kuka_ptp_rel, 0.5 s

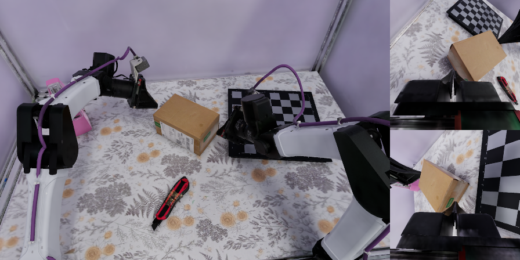R joints 21 97 47 16 -2 43, 402 -120 86, 77 33 -55, -7 -81 -59, 0. L joints -10 145 125 -32 58 29, 543 84 86, 18 -89 -42, -90 -32 29, 0. Camera -105 -3 718, 63 -5 -77, -9 -100 -1

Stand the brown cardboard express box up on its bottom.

R: PTP_REL {A1 -1.49, A2 7.94, A3 2.38, A4 5.59, A5 -0.85, A6 -0.99}
L: PTP_REL {A1 -2.63, A2 6.29, A3 7.72, A4 1.70, A5 -1.58, A6 -3.33}
